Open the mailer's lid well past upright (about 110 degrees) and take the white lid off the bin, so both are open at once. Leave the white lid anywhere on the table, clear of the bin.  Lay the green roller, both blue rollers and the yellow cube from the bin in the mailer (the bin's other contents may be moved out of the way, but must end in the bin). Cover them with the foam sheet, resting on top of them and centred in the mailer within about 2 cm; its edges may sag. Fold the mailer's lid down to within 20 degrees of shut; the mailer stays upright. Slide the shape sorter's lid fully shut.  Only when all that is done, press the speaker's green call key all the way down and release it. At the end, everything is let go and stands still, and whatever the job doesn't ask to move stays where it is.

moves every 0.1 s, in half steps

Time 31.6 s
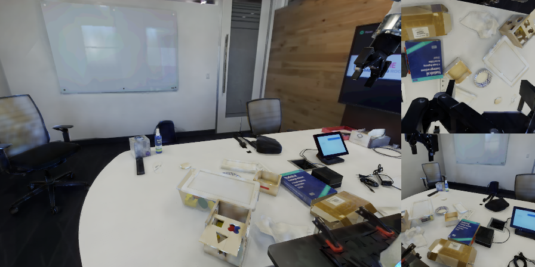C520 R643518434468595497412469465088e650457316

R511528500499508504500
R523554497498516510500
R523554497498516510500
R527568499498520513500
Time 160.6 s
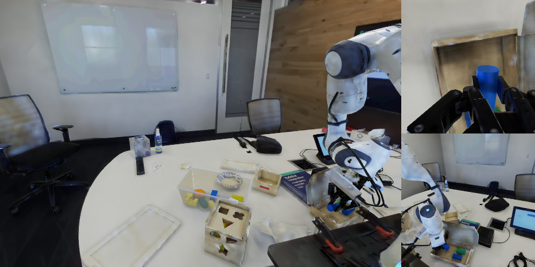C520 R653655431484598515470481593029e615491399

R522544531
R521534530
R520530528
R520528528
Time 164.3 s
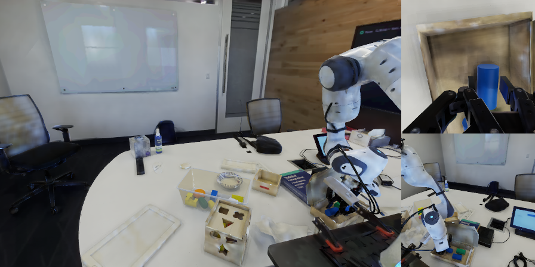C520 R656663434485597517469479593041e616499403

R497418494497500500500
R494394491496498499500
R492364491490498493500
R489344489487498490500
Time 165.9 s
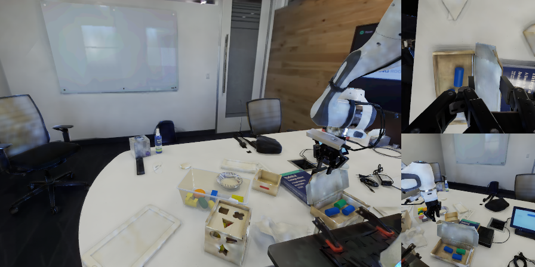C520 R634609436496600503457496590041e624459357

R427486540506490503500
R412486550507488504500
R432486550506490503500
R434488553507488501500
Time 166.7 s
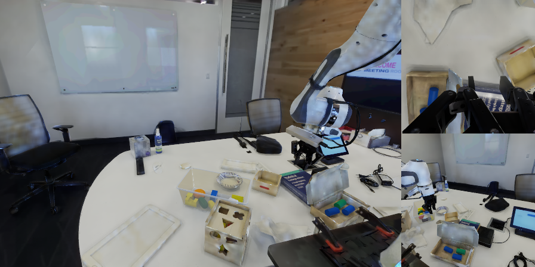C520 R611608442490599506449489585041e617460358

R432496550506484500500
R419498551504482501500
R436498546503486500500
R433502546503486500500
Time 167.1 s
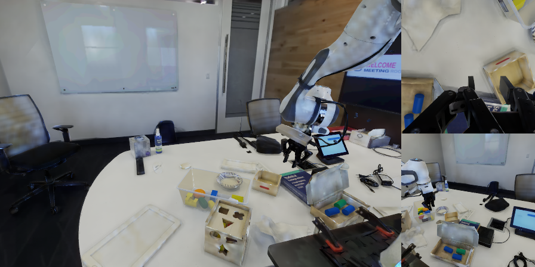C520 R599607446488599508444487582041e612462358

R426504544504484501500
R413504546506482503500
R430506540504484501500
R427508540504484501500
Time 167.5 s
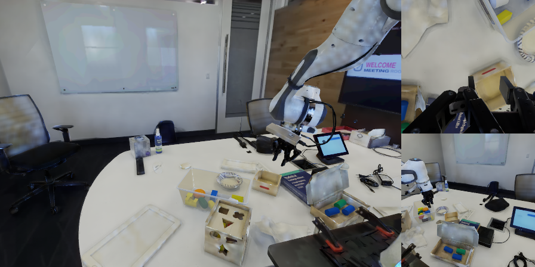C520 R588607449486598510440483578041e607464359

R422510540504482501500
R410510540506480503500
R426510536504484501500
R423514533503482503500
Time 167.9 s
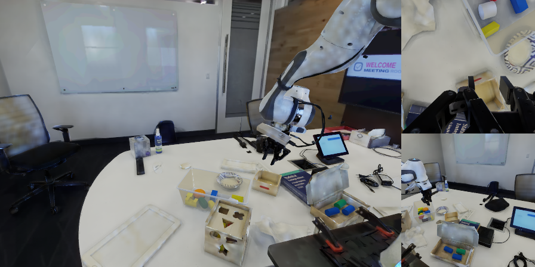C520 R577608451483598512435480574041e602466360

R418516533503480503500
R406518533504478504500
R423518530503482503500
R421522527503482503500
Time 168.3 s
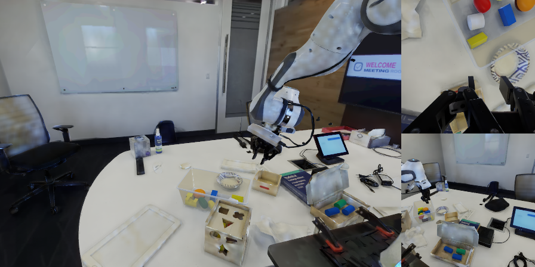C520 R565608453480597513431477568041e598469361

R413524526504480504500
R402524526506478506500
R421522525504482504500
R419524523506482503500
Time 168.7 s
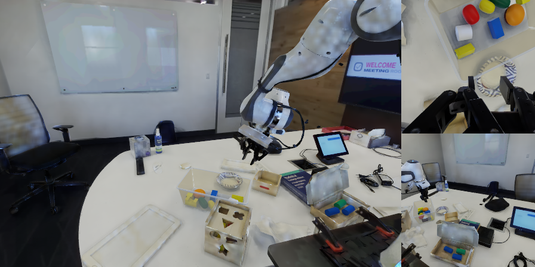C520 R554610454477596513426474562041e594472362

R413528523506480503500
R401530522507478504500
R421528522506482503500
R418530522507482504500e469540531
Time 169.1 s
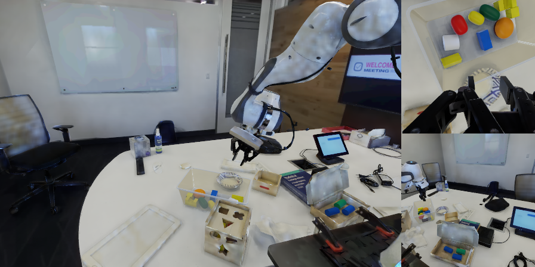C520 R542611454474596513422471556041e590475364

R413532523507480504500e469544534
R402532523508478506500
R421530522507482504500
R416532520510482504500
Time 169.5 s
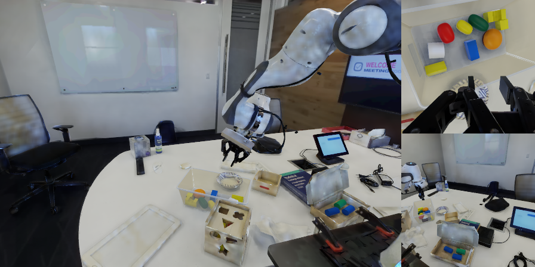C520 R531613455470595513419468549041e587479366

R411536520510480504500
R398536519510478507500
R418534519507484504500
R416542520507484504500
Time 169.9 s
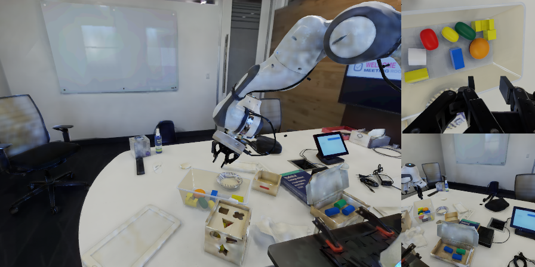C520 R519615455466593513416464541041e583483368

R415550522507484504500
R402556520508482506500
R421550519507484504500
R429568522506488503500
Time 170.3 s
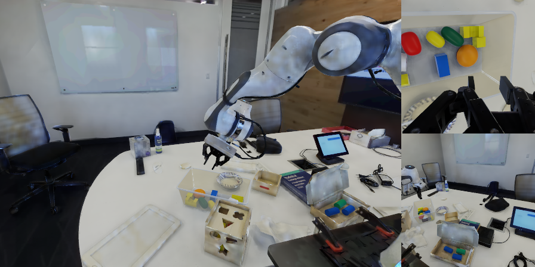C520 R510618456464592513414462535041e580488369

R435582525506490503500
R433596526504492504500
R445584523504494504500
R447592523503494503500
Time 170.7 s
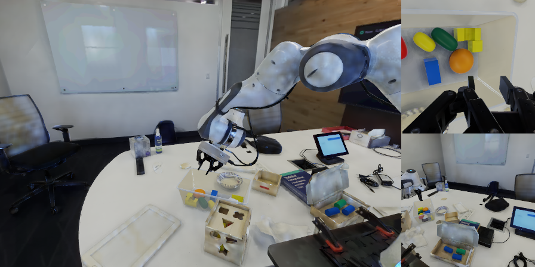C520 R502627457463592513414461532041e575498373

R452592522
R452592522
R456588521
R464572518
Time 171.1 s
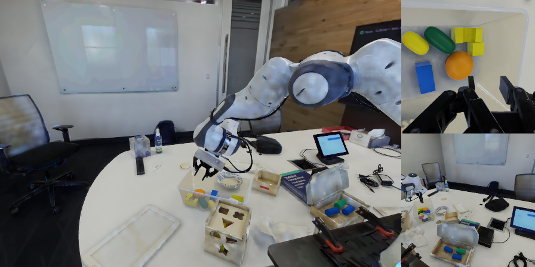C520 R498637459463592513413461530041e572507375

R467562515
R470554512
R472550511
R474548508
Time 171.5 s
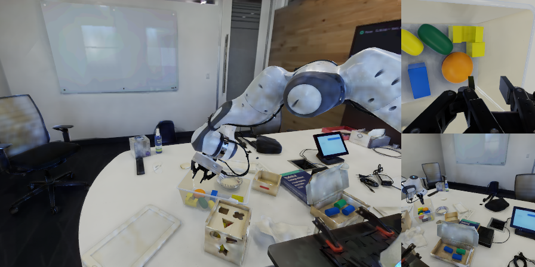C520 R496641461463592513413461529041e570512377

R477548505
R479548504
R479546504
R479546504
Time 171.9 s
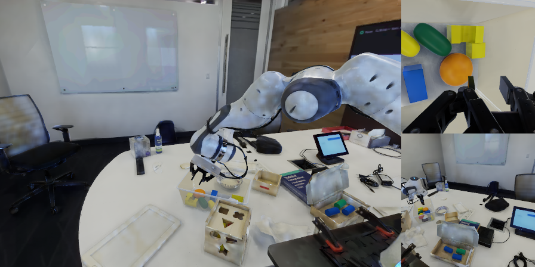C520 R494644461463592513413460529041e570516377

R482540504
R484536501
R487532501
R489528500
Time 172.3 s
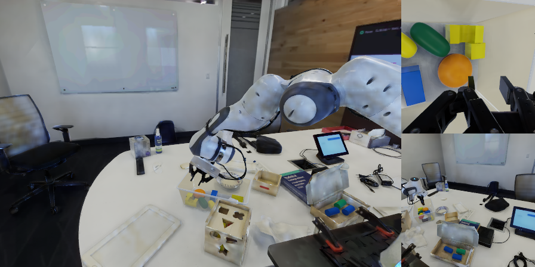C520 R494645462463592513413460529041e569518378

R490526498
R490526498
R492524500
R494518500
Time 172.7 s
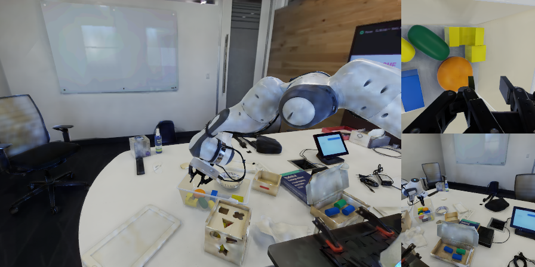C520 R493648461462592513413460530041e569520378

R496510501
hold
hold
R500496500
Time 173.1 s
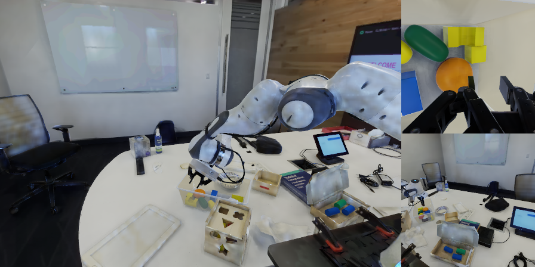C520 R492649462461591513414459530041e569521379

R501496499
R503498497
R504498499
R504498499
R504498499
R503498497
R503498497
R503498497
R503498497
R503498497
R503498497
R503498497
R503498497
R499508499500500500460
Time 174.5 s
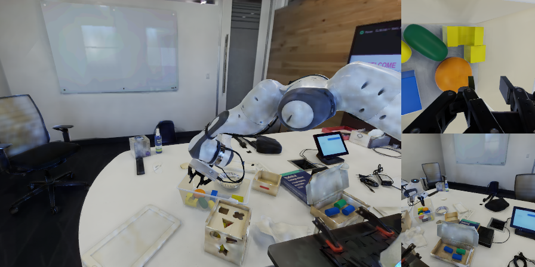C520 R492649462461591513414459530039e569521379

R493518501500500500460
R487528504500500500462
R482538507500500500472
R476544510500500500481
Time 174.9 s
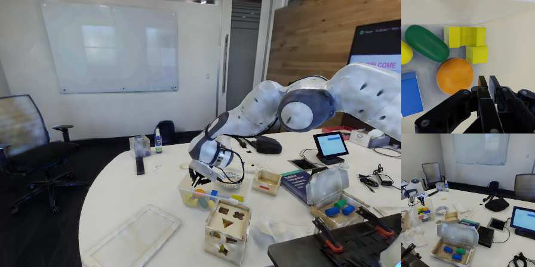C520 R492651462462592513413460530006e569523379

R470548512500500500490
R470548512
R472546514
R473544512
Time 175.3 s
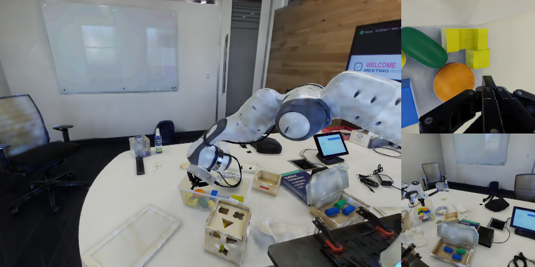C520 R490655462462592513414460531000e568528379

R476542512
R476540512
R479540513
R486532511
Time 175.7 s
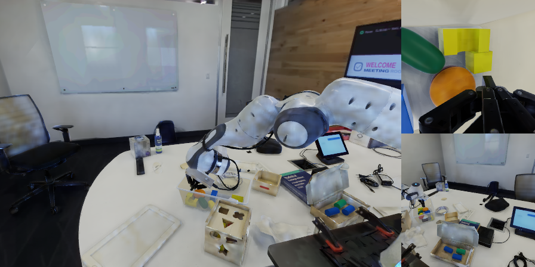C520 R488659463462592514414460531000e568533380

R491524508
R501518507
R510512507
R515510507
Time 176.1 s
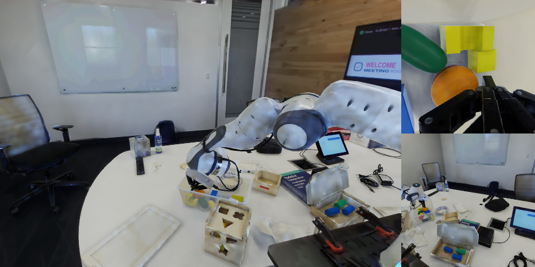C520 R489661464463592514414460531000e568535380

R521510504
R527510499
R528506495
R520498492
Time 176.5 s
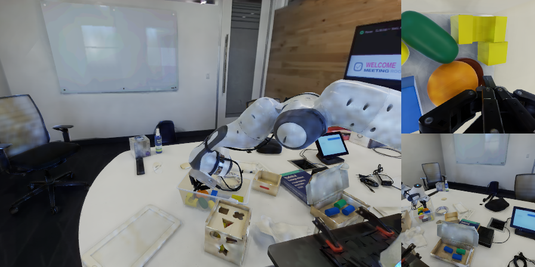C520 R493662465464592514413461531000e569534381

R511488492
R501474493
R496464493
R489454486
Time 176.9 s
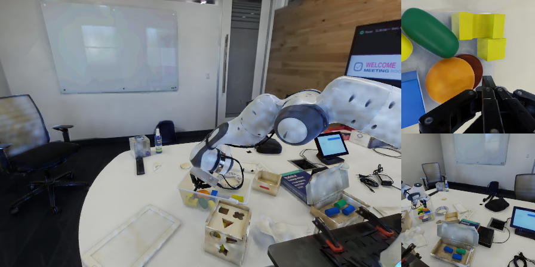C520 R494659465463592514414461531000e570531381

R483448474
R482460462
R483476455
R488488453
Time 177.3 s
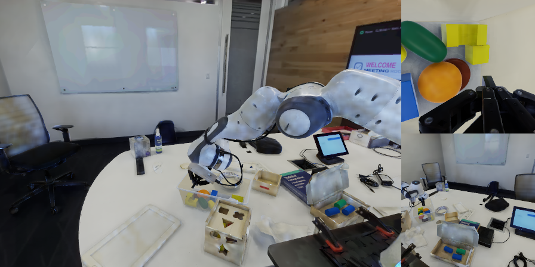C520 R490653462462592513413460530000e569526380

R492496460
R495498469
R496498473
R495496474
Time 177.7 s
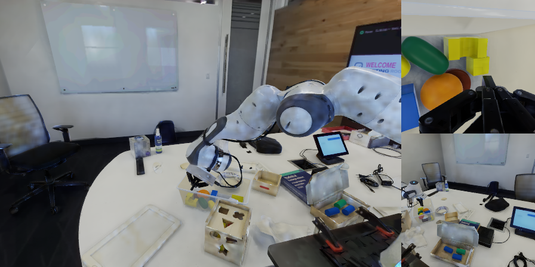C520 R490653459463592512413461529000e568525378

R493496476
R495494480
R497496486
R499496490
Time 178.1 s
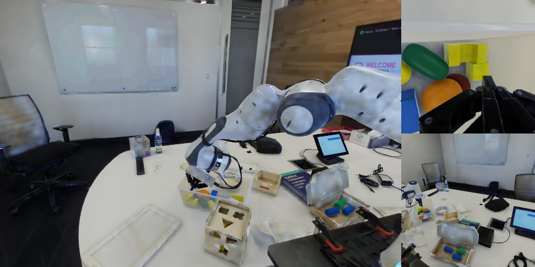C520 R489653456463592512413461529000e567524377

R499496493
R499496493
R499496493
R499498493
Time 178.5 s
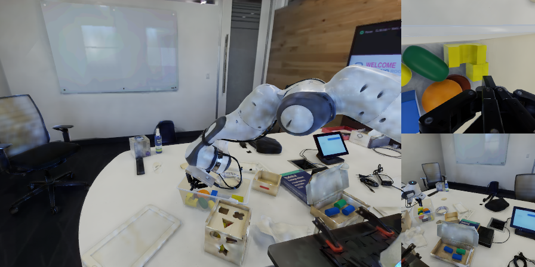C520 R489653456462592513414460531000e567524377

R499498496
hold
hold
hold
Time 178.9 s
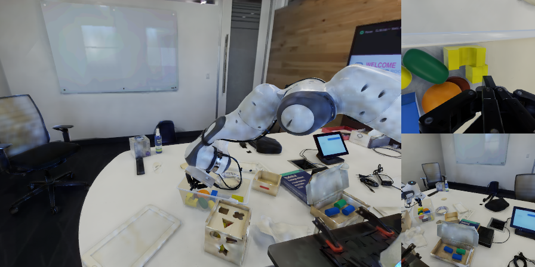C520 R488653455462592513414460530000e567523376

hold
hold
hold
hold
R507504516
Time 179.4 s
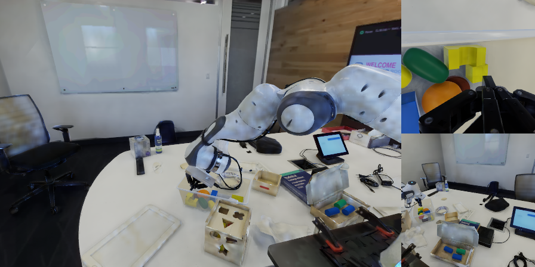C520 R489653455462592513413460530000e567523376

R512506530
R515512538
R514518545
R504528538
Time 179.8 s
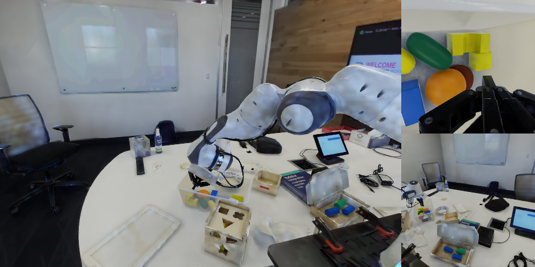C520 R492653460463592515414460531000e568524378

R490540530
R479548521
R473554515
R473552512
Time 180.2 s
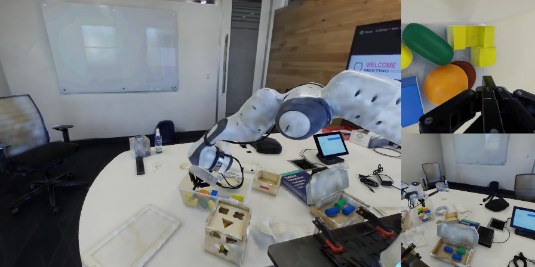C520 R492656462462592514414460530000e568528379

R473548512
R476544512
R476542512
R479540513
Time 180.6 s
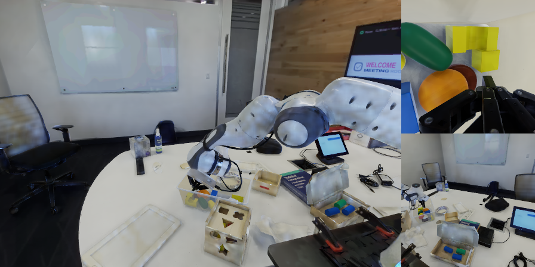C520 R490660463462591514413459529000e568533379

R482538510
R489532508
R496526507
R504520507
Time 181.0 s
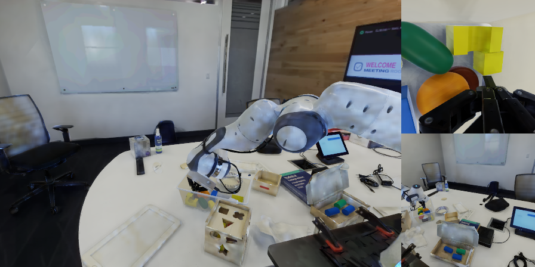C520 R490663463462591514413459529000e568536380

R511518509
R517516506
R521516502
R518512499
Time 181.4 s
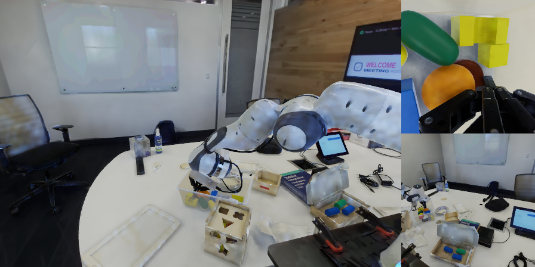C520 R492663465462591515413460530000e569536381

R514506494
R509498492
R503490492
R500474492
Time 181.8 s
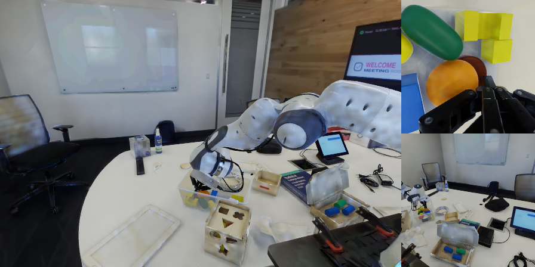C520 R494662465463592515413460530000e569534381

R497458491
R490450479
R486446466
R484460452
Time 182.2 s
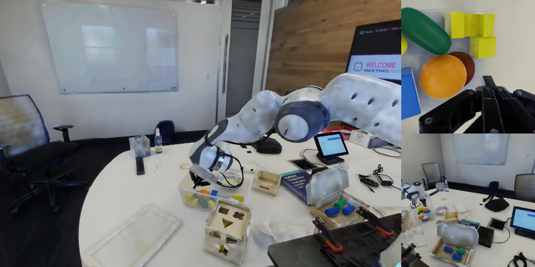C520 R492655465462591515414459530000e569529380

R485478448
R488492450
R491500459
R493502467
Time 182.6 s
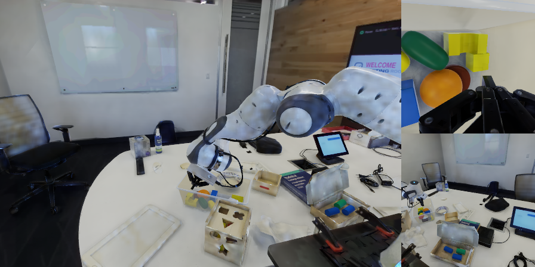C520 R490653459462592513413460528000e568525378

R492500472
R492498474
R489498474
R492498480
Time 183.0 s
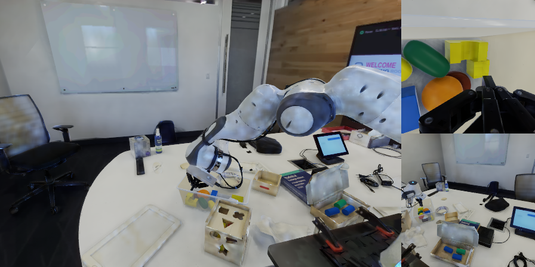C520 R489653457462592513413460528000e567524377

R493498484
R494500489
R494500491
R496500493
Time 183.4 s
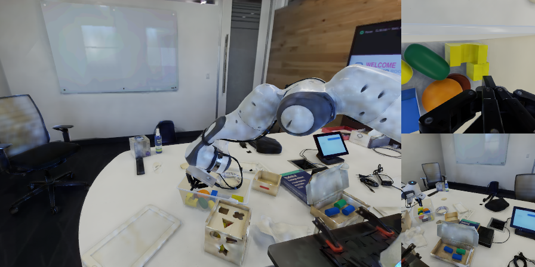C520 R489653456462592513413460528000e567523376

R496500493
R497500497
hold
hold
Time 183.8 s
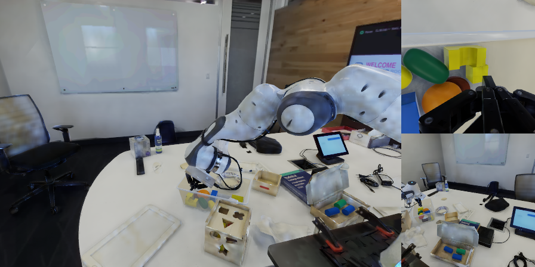C520 R489653455462592513414460530000e567523376

hold
hold
R499506501500500500540
R497512500500500500540
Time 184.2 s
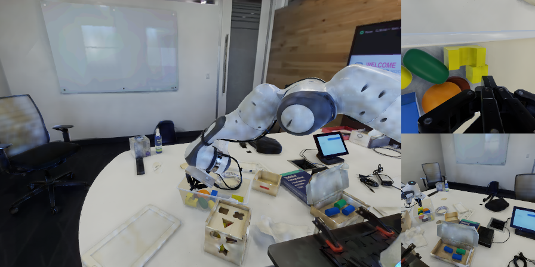C520 R488653455462592513414460530007e567523376

R496514501500500500539
R494518503500500500530
R494524506503498500521
R494526506503498500513
